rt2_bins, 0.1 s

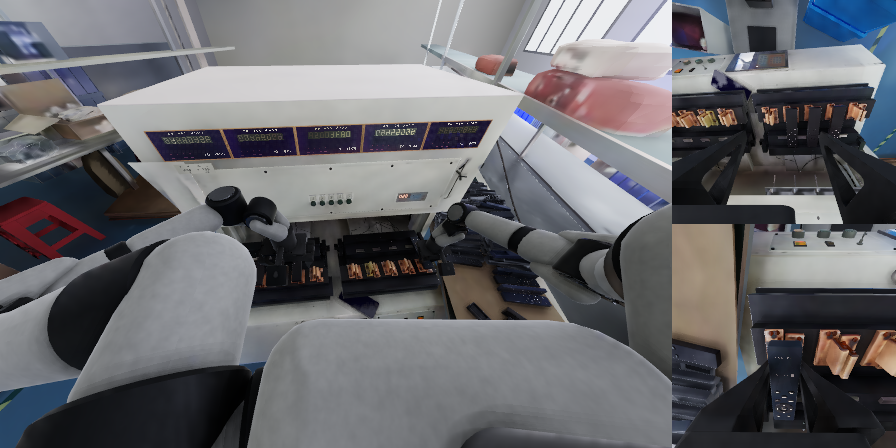R 476 -284 95, 4 -1 -100, -10 99 -1, 34. L 349 183 264, -1 -3 -100, -2 100 -3, 89. Base. Camera 65 60 715, 70 0 -72, 1 -100 0

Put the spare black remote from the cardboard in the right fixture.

0 128 129 128 129 127 128 97 128 128 128 128 128 128 3 128 128 128
